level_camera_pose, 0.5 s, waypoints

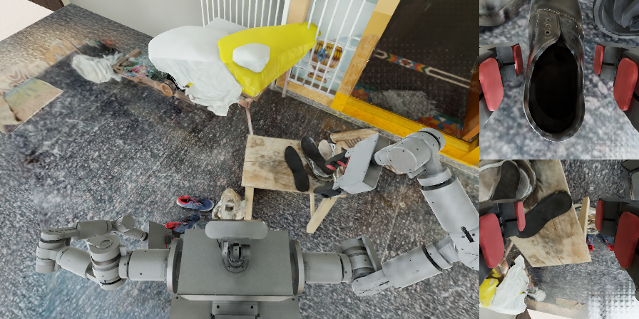R 354 894 471, -20 94 27, -46 15 -87, 106. L -276 1543 335, 62 78 -6, 16 -21 -96, 106. Camera 1586, 2 85 53, 100 -2 0
R589723368480594527454515413106 L431886334562578494516479404106

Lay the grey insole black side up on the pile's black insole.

R588724367480594526455515412106 L428872333
